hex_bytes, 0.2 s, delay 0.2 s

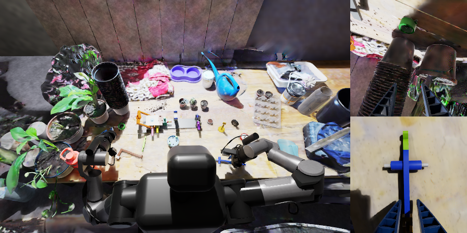R 348 1125 345, -26 97 5, 16 -1 99, 23. L -387 981 485, -5 60 80, -91 30 -28, 35. Camera 1154, 1 86 51, 100 -1 0

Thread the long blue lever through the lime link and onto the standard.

7FF800828810808806FFF800800800800800800A50
